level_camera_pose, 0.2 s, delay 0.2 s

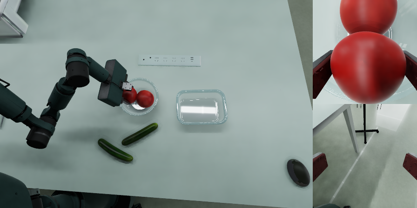R 57 655 -381, 71 62 34, 41 2 -91, 86. L -157 692 284, 34 94 -4, -12 0 -99, 65. Camera 762, -6 94 33, 100 6 0
R514664155571562534541502409086 L461673321534594496488500401065

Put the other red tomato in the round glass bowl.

L460674321533594495487500401080
